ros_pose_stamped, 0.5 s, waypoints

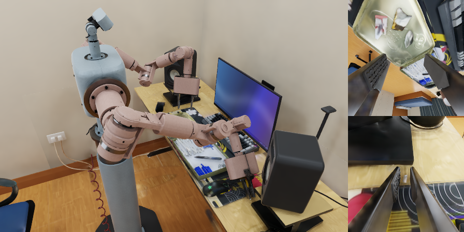R 524 -451 21, -4 -73 -68, -100 5 1, 17. L 466 152 153, -15 -22 -96, 82 -57 1, 68. Camera -72 -994 953, 31 76 -56, 93 -38 0
right_pose: {position: {x: 0.5242, y: -0.4508, z: 0.0207}, orientation: {x: 0.635, y: -0.662, z: 0.271, w: 0.291}}
right_gripper: {position: 0.0167}
left_pose: {position: {x: 0.4664, y: 0.1519, z: 0.1531}, orientation: {x: 0.879, y: 0.458, z: -0.116, w: 0.064}}
left_gripper: {position: 0.0682}

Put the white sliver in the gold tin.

right_pose: {position: {x: 0.5224, y: -0.4501, z: 0.0167}, orientation: {x: 0.634, y: -0.663, z: 0.272, w: 0.291}}
right_gripper: {position: 0.0168}
left_pose: {position: {x: 0.4674, y: 0.1519, z: 0.1537}, orientation: {x: 0.879, y: 0.458, z: -0.116, w: 0.064}}
